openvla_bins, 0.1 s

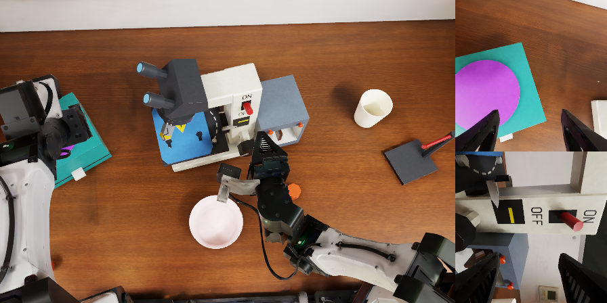R 65 -13 768, -15 -85 50, 7 -52 -85, 57. L -325 -60 769, -12 -29 95, 96 -28 3, 59. Camera 888, 1 -37 -93

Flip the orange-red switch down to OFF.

126 122 126 129 130 123 160 121 124 133 120 128 123 159
